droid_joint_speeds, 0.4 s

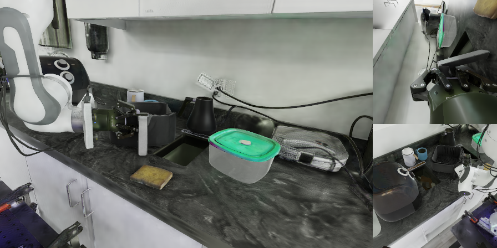R joints -7 14 19 -157 -121 93 76, 478 -125 111, 67 -74 -3, -4 0 -100, 42. Camera 6 -535 336, 83 43 -35, 48 -87 8

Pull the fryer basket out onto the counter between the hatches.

[0.01, 0.01, -0.01, 0.01, 0.00, 0.00, 0.00, 0.95]
